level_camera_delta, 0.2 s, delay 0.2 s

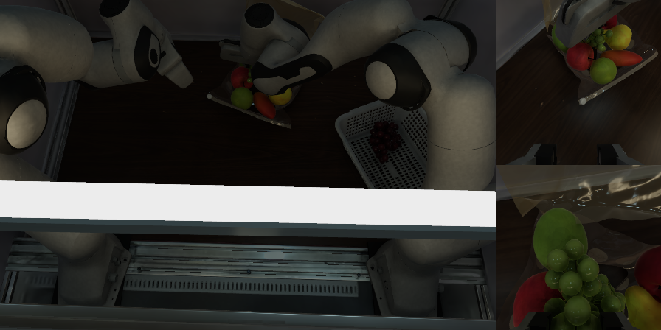R 42 1036 852, 0 96 26, 98 5 -18, 31. L -168 914 748, 31 93 21, 57 0 -82, 27. Camera 1150, 2 89 45, 100 -2 0

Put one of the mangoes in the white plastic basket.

R535404451499501500494 L500500500500500500501
